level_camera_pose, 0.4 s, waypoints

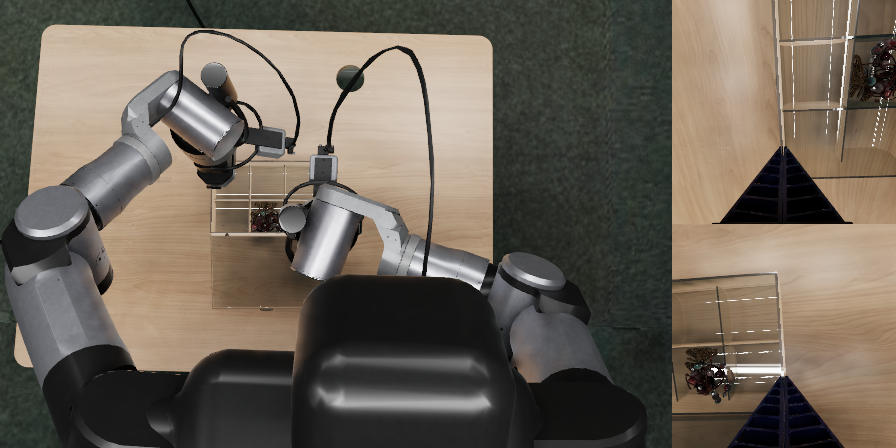R -26 1351 221, -7 96 28, 100 8 -2, 3. L -182 1346 318, 7 100 -1, -2 -1 -100, 2. Camera 1403, 0 99 16, 100 0 0
R494838305493596528600508498003 L454837329507600499498499400002

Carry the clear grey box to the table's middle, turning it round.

R493842305493596527600508498000 L454841330507600499498500400000
